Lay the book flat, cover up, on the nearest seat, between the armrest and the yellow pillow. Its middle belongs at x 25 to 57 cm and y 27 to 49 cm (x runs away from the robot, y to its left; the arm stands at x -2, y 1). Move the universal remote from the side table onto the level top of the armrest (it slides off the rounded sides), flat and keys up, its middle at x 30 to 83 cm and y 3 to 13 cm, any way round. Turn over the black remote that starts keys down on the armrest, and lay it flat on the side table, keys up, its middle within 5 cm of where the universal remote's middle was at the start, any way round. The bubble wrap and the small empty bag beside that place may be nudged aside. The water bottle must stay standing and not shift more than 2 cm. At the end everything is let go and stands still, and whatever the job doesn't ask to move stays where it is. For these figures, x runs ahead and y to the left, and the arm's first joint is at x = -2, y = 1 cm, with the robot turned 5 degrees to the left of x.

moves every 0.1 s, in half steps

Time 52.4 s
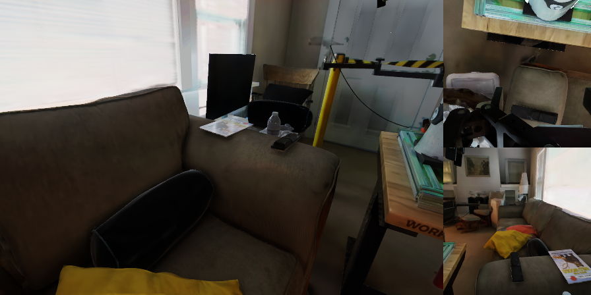C524 R617473431519597488458497409088e694413362

R477520502506498500500
R455538504513496499500
R433556504518494499493
R423566502521494497493
R422570504523496498494
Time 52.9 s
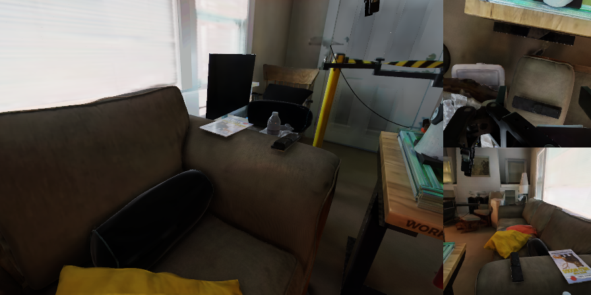C524 R608480431519598496461504408081e692411363

R443552503517498498500
R444550507517498498495
R441550510520496498495
R432556511524496500495
R447546507520498498500
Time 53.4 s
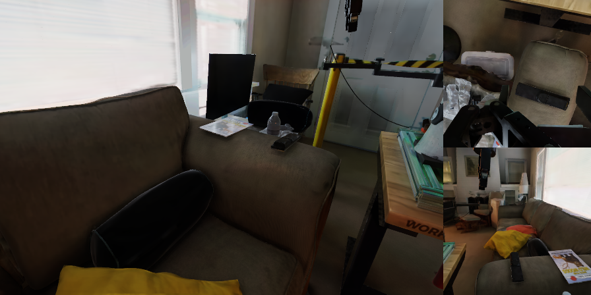C524 R596490431519598507464514408076e686408366

R444550507520496498495
R440552509520496498495
R430558510523496498500
R446546506517498498500
R443550506518496499500
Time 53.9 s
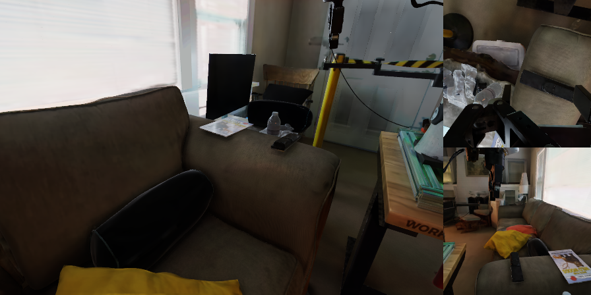C524 R586499432520596518468524409071e678405369

R439552510518496499500
R430558510523496501500
R444546507518498499500
R442550507517498498491
R436550510518496499491
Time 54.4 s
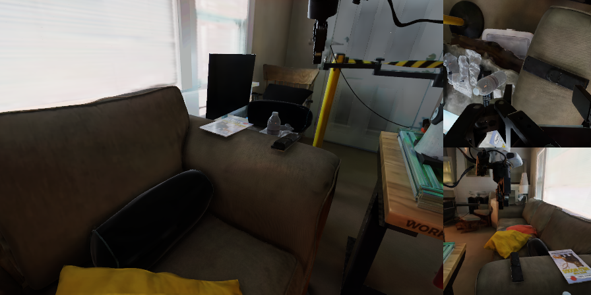C524 R575509432519594529471534411065e668402373

R424554512521496500494
R437542511517498501500
R434546511516498499495
R428548517518498499495
R420554516521496500500
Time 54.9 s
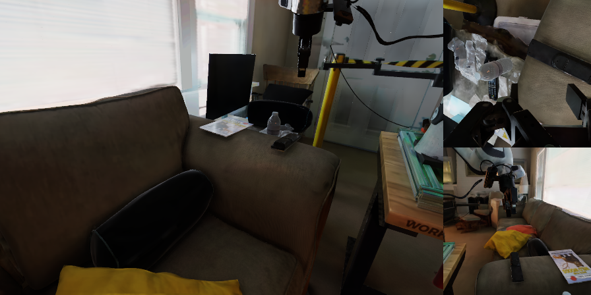C524 R565517433518589541474545414057e655401379

R433546512514498501500
R430550510514498501496
R424552512515498502500
R416558515520496501500
R430548510514498501500
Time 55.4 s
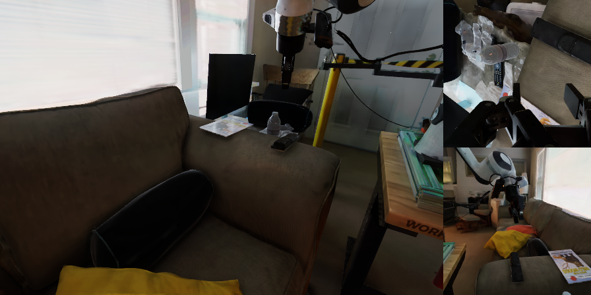C524 R554527434517584551478554419053e641403388

R429552508514498501496
R426552511517498501500
R420556510520498501500
R435546505516500499500
R433550504517500498495
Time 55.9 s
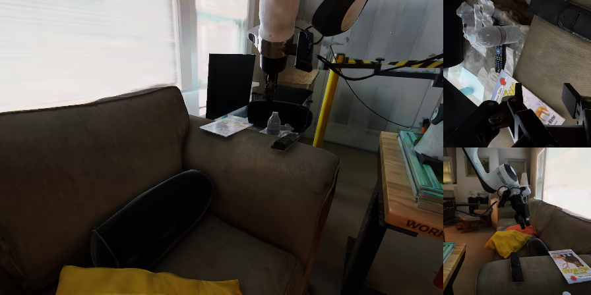C524 R542537435515580559480561423048e626409396

R427550507520498498495
R419554509521496500500
R435546505517498501500
R433550510518498499495
R429552514521498500495
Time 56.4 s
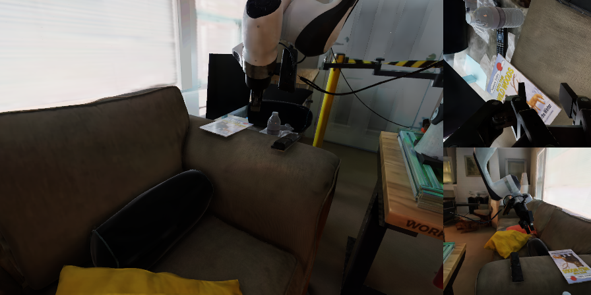C524 R531545435513573567483568429041e612417401

R420556513524498500500
R434546511518500499500
R432552508518498499496
R427552512521498500500
R420556513524496500500
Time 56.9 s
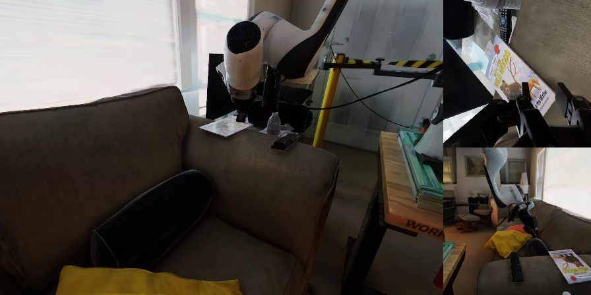C524 R520555436511566575486575436035e600429402

R434546511520498501500
R433550510520498501495
R434546511520498501495
R436542513520498501500
R441540510518498502500
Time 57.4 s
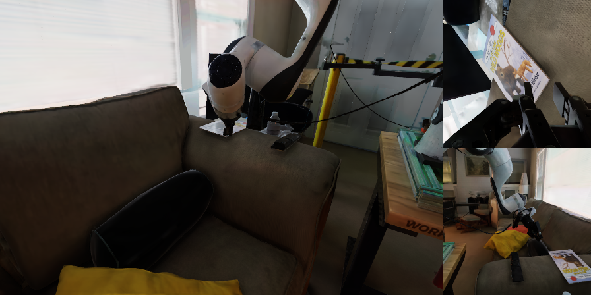C524 R510563437509558581488581443029e590441400

R451532509515500502500
R457526509515500502500
R463518510514500501500
R468514510513500502500
R473512509511500501500
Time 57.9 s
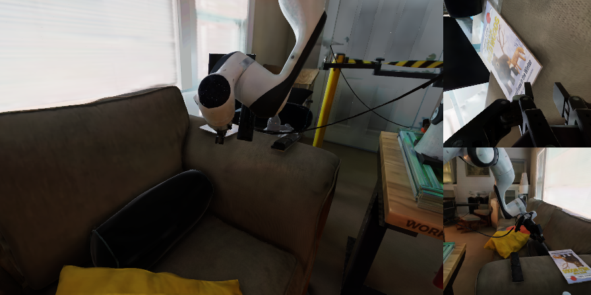C524 R504569437508554584488584447029e585450398

R476510509511500501500
R477510507511498501500
R477510507511498501500
R481506506508498500500
R487502506508500500500
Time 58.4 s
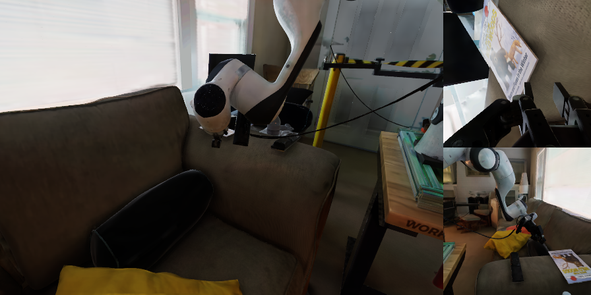C524 R501571437507552585488585449029e583454397

R491498505506500500500
R493496507506500500500
R494496505506500500500
R495496507506500500500
R497498506
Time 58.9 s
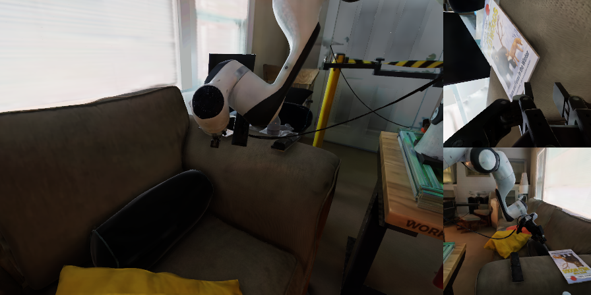C524 R500571438507551586488586450029e582455396

hold
hold
hold
hold
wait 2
R503506503510502499500
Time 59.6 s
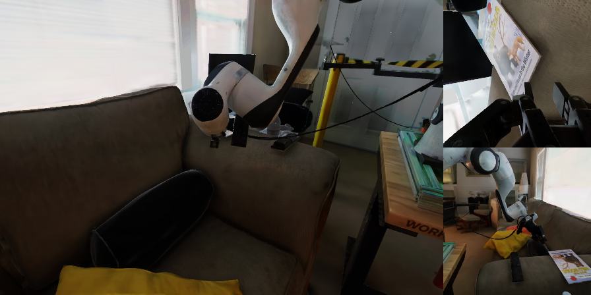C524 R500571438507549587488587452029e582457395

R504514507519502497500
R504526510533504494500
R502536511541506492500
R501544513547506492500
R498548515548506494500
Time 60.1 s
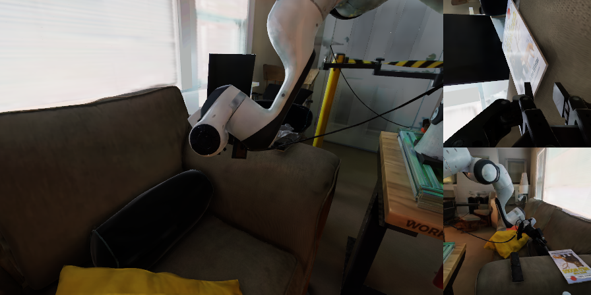C524 R502573441511528595491596473029e579469389

R495548518548506494500
R495546521548508494500
R496534534537506496500
R498524542526506496500
R500510554513506496500
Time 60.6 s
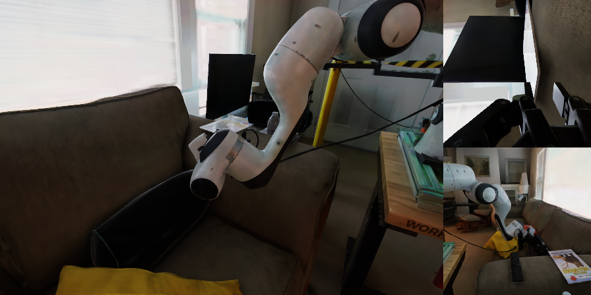C524 R503580445513502599493600499029e578492382

R500498557504506496500
R501494545499504496500
R504496540495504494500
R505500536493502493500
R506502533492502494500
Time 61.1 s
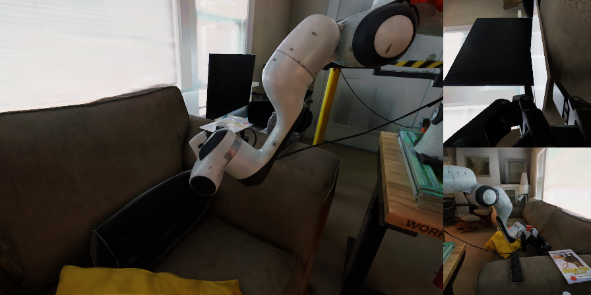C524 R503578452515498599492600504029e578495384

R506502527492502494500
R504502526492500494500
R504502526490500492500
R506502527489500494500
R507502529489500494500
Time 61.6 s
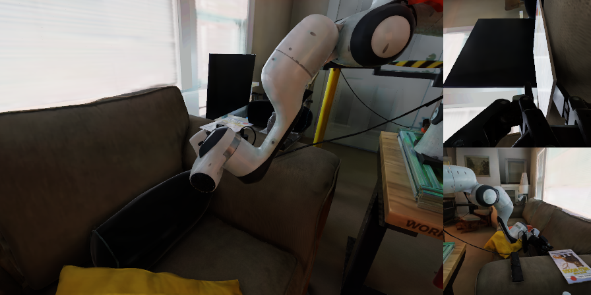C524 R503577455515497599491600504029e578495385

R507502526489500494500
R508504520490500492500
R508504515490500492500
R508506512490498492500
R507506510490498492500
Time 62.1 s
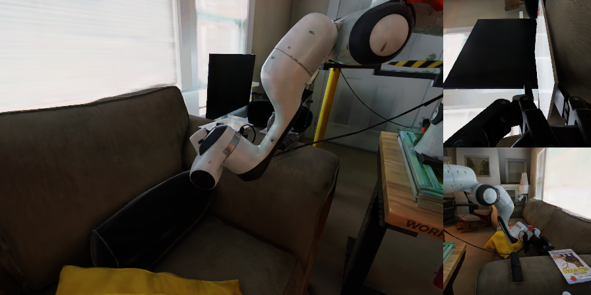C524 R503576457516497599491600504029e578494386

R507506510490498492500
R507504510492500494500
R508504509493500495500
R508506503
R506506497
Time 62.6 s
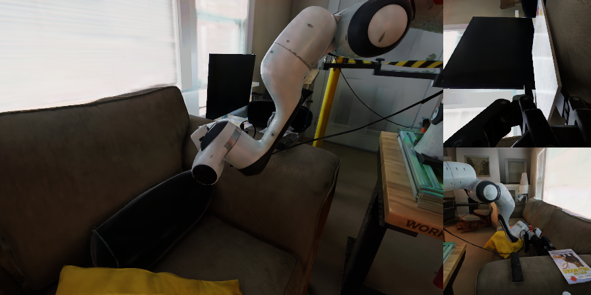C524 R504576459515501599494600500029e577490387

R503506494
R500504494
R500502497
hold
hold
hold
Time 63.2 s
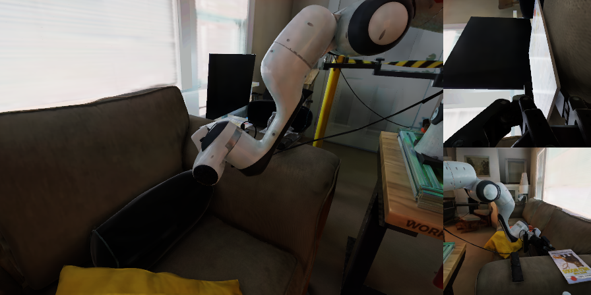C524 R504577458515502599495600499029e577490387

R499500501501502501471
R499500501501502501471
R499500501501502501474
R500500500501502501484
R500500500501500501494
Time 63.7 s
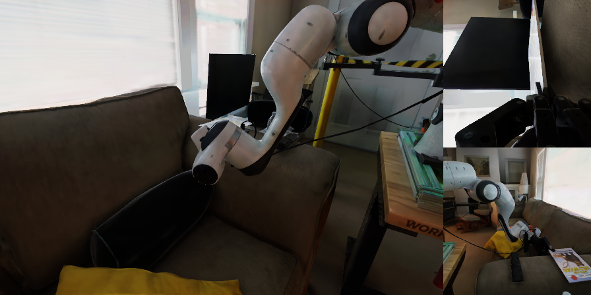C524 R504577458515502599494600499004e577490387

hold
hold
hold
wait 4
R500488497
R500476494
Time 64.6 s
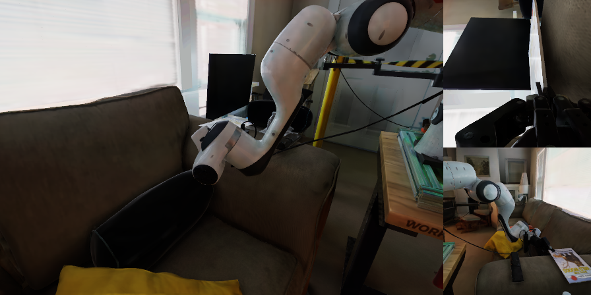C524 R504577458515501599494600500004e577489387

R501442489
R499412482501500499497
R502418482
R506438483
R512464489497500494497
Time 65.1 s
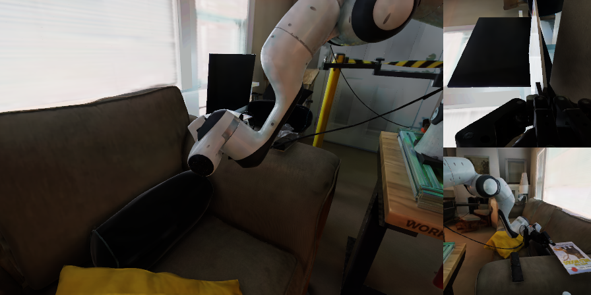C524 R502567456515500599492600501004e577483387

R519482494499500493497
R517490495499500493497
R516490496499500493497
R513490496
R510490496
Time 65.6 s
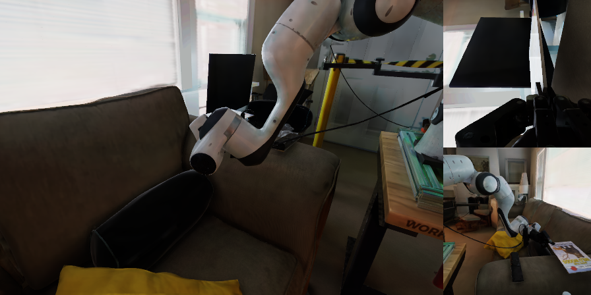C524 R504566456515500599494600501004e577481386

R507494496
R504498499
hold
R500504503
R497504503
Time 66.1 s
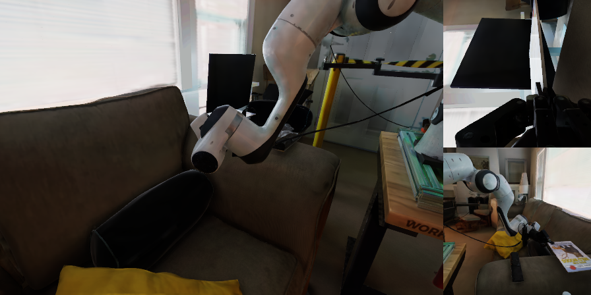C524 R505565456516500599495600501004e577479386

R497504503
R496506501
R494506500
R494506500
R496506501
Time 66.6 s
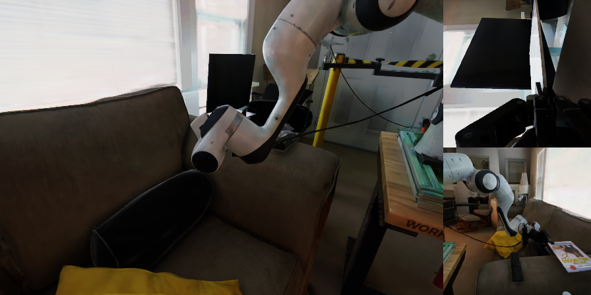C524 R505565456515500599495600501004e577479386

R496506501
R496504501
R497504500
hold
hold
hold
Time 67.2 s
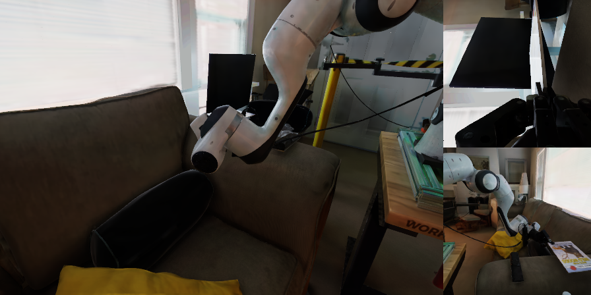C524 R504566456515500599495600500004e577479386

hold
hold
hold
hold
hold
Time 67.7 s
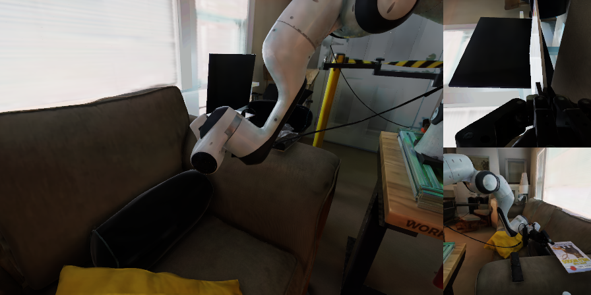C524 R504566456515500599495600500004e577480386

hold
R506496471499494501497
R508496441497488500497
R511496444497488500497
R517492427496484501497
R522486420494482503497
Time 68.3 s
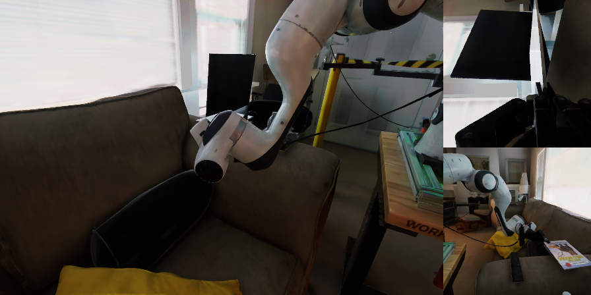C524 R504567447510500600497600500004e577478382

R525484412493480504497
R523482430494482505497
R523480427494482505497
R523482425494480505497
R522482415493476504497
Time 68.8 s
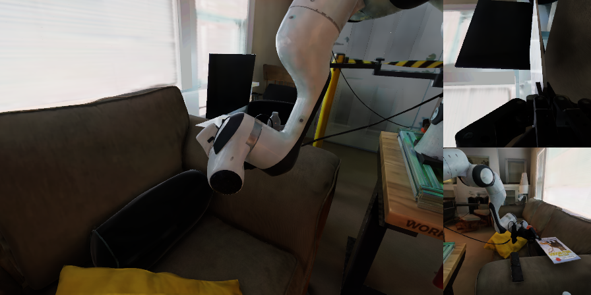C524 R506567432501503600497600498004e578471376

R519482431493480504497
R517480427494478505497
R518480424494476505497
R517482414493474504497
R515482430494476505497
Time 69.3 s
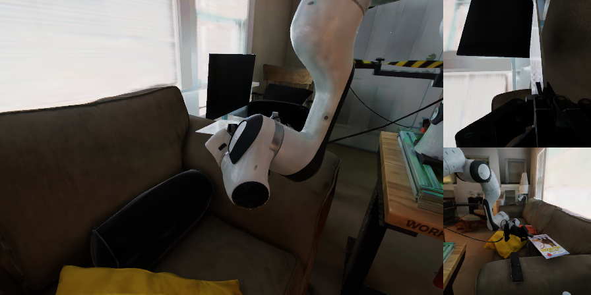C524 R508566417492505600498600495004e580465370

R513482426494476505497
R513482423493474507497
R514482414491472505497
R513482431493476504497
R512484427491476505497
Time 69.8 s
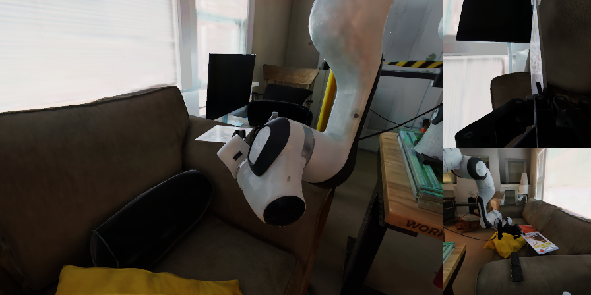C524 R510566403481508598499600492004e583460364

R513486423491476505497
R512490413490474507497
R512488430491476505497
R510492425490476507497
R511496423487476506497
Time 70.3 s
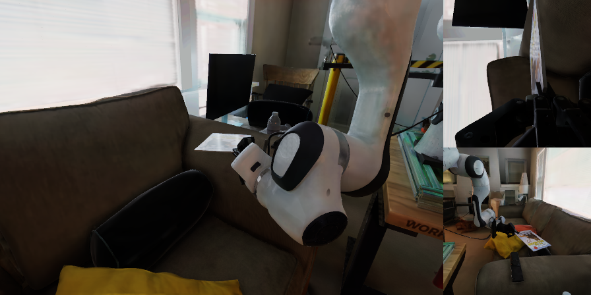C524 R512567389471511595500599488004e585458360

R512502413484474506497
R510498431487478506497
R512504430487476506497
R512512427483476508497
R512520418478474506497
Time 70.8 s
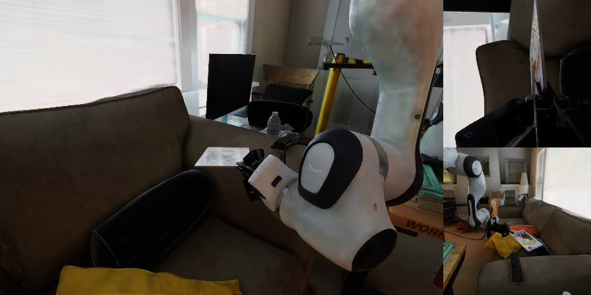C524 R514571375462518591502598481004e587457356

R510512434483480505497
R510522437481480506497
R510536440477482507497
R510552437471480507497
R509542451478484506497
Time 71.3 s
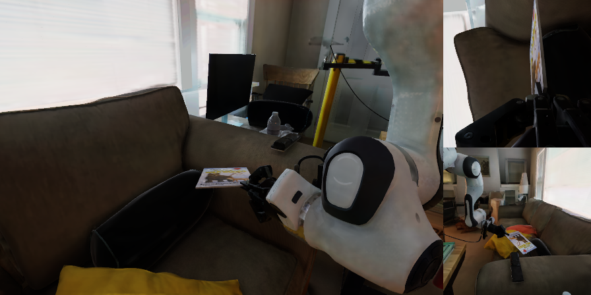C524 R516579364454528584503595470004e588457354

R508552455478484506497
R508564458477486505497
R508580455473484506497
R507564464478488506497
R503568476481490506497
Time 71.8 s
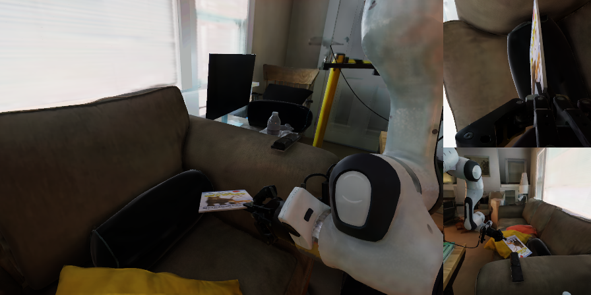C524 R518591358449537577506591460004e586461354

R498576486483492505497
R493590490483492505497
R492572497486494505497
R490578504487494504497
R488582508487496504497
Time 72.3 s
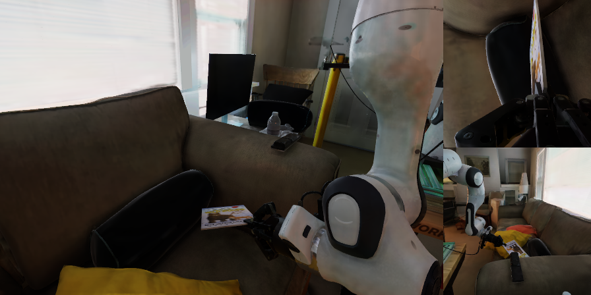C524 R519604358447541574507589455004e585470354

R488588511487496504497
R488590511488496505497
R491590508490496507497
R491582502491496505497
R492576500491498505497
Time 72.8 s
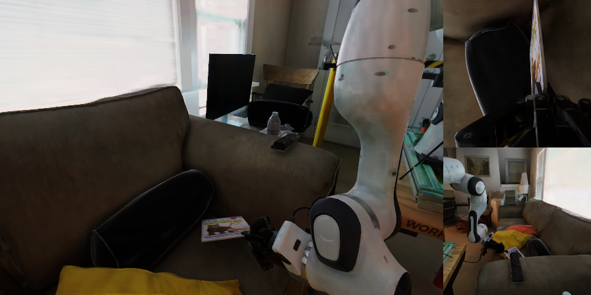C524 R519619362447543573508588453004e583481354

R490552492491498505497
R491530490491498505497
R491520484493496504514
R492520480493496504513
R496536474493496504521
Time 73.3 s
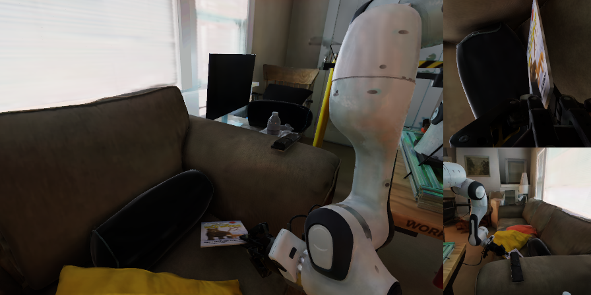C524 R518624362447543573507588453016e583487354

R497550467493496504511
R500568462494496503509
R500576462494496503500
R500570465494496503500
R499562469496496501500
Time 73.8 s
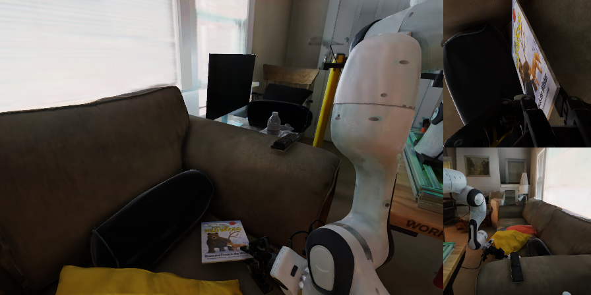C524 R519634359446543572506587452027e585497352

R496554474
R493544477
R494538478
R494528481e513526488
R497526481e513522488
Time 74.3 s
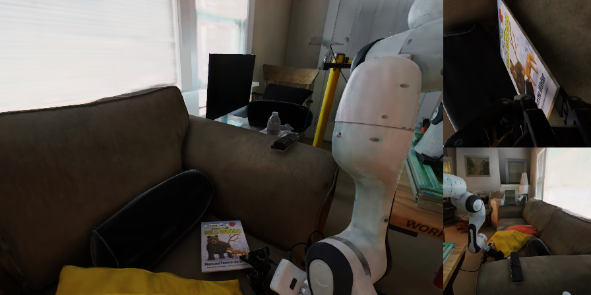C524 R518641357446543572506587452027e588504351

R498524483
R501524486
R502526487
R503524489
R503520492
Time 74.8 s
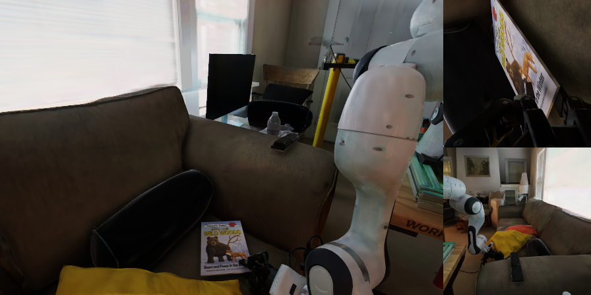C524 R518644356445543571506587452027e589508350

R503514492
R503510492
R503508492
R503506492
R503506492
